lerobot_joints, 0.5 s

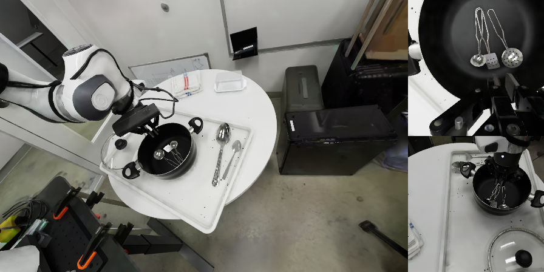R joints -23 35 19 -129 -31 160 -37, 518 8 162, 0 1 -100, -87 50 1, 15. Camera 391 -463 604, 35 49 -80, 52 -81 -26
{"j1.pos": -23.0, "j2.pos": 34.9, "j3.pos": 19.2, "j4.pos": -128.9, "j5.pos": -31.0, "j6.pos": 160.0, "j7.pos": -36.9, "grip.pos": 18}

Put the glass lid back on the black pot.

{"j1.pos": -18.8, "j2.pos": 32.4, "j3.pos": 21.7, "j4.pos": -134.8, "j5.pos": -29.9, "j6.pos": 163.6, "j7.pos": -29.8, "grip.pos": 64}
